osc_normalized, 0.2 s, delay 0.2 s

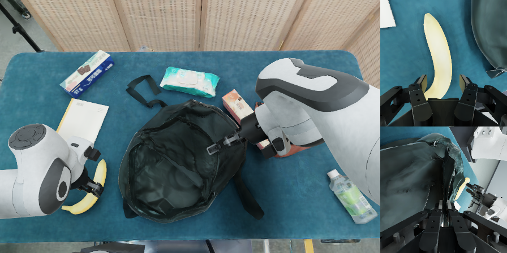R 371 -57 169, -29 72 -63, -47 46 75, 6. L 240 313 59, -19 -4 -98, -26 -96 9, 56. Camera 165 -9 841, 37 4 -93, 9 -100 0

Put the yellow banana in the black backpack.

[0.000, 0.000, 0.000, 0.000, 0.000, 0.000, 0.99, 0.002, -0.002, -0.050, 0.000, 0.000, 0.000, -0.32]
